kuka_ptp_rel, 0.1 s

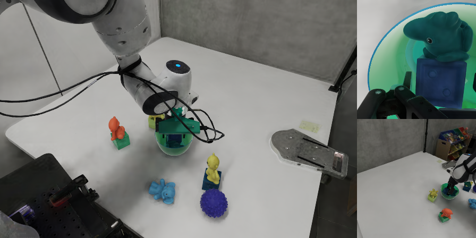R joints 1 46 5 -117 16 166 -58, 582 63 57, 7 14 -99, -72 69 4, 76. Camera 146 -377 718, 53 51 -68, 69 -72 1

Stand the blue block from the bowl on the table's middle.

PTP_REL {A1 -0.03, A2 0.02, A3 0.04, A4 -0.03, A5 0.06, A6 0.15, A7 -0.13}
GRIP(76.3)
